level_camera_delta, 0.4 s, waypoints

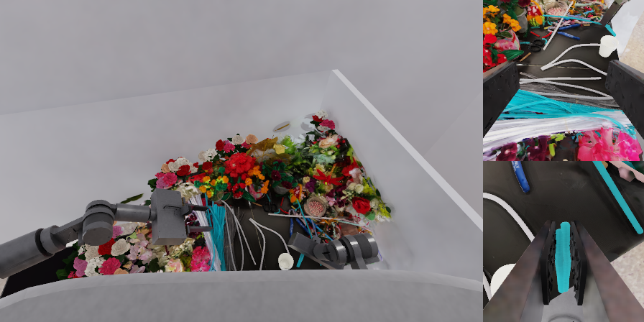R 223 893 298, -2 95 32, 88 17 -45, 10. L -135 716 350, 76 61 22, 27 0 -96, 68. Base. Camera 971, -1 77 64, 100 2 0

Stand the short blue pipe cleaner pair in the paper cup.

R475465494540464492494 L500500500500500500499 B500500500
